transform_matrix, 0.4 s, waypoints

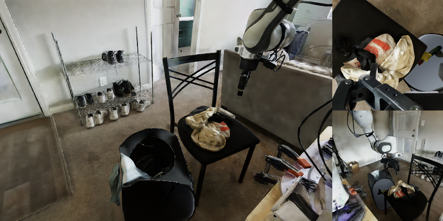R 461 -109 79, 0 -3 -100, -40 92 -3, 88. Camera 73 643 470, 66 -51 -55, -60 -80 1
matrix: -0.918 -0.398 -0.001 0.461 -0.397 0.917 -0.030 -0.109 0.013 -0.027 -1.000 0.079; gripper: 0.088

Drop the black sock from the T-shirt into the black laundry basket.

matrix: -0.732 -0.682 -0.005 0.576 -0.682 0.732 0.001 -0.160 0.003 0.004 -1.000 -0.058
